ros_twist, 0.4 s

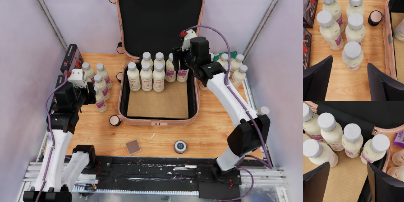R 437 -87 302, 80 41 -44, 45 -89 0, 59. L 264 322 247, 92 5 -39, 6 -100 -1, 57. Camera -189 -25 961, 51 6 -86, 10 -100 -2

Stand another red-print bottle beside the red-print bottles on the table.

right_twist: {linear: {x: -0.018, y: 0.139, z: -0.028}, angular: {x: -0.01, y: 0.01, z: 0.26}}
right_gripper: {position: 0.059}
left_twist: {linear: {x: 0.000, y: 0.000, z: 0.000}, angular: {x: 0.00, y: 0.00, z: 0.00}}
left_gripper: {position: 0.056}
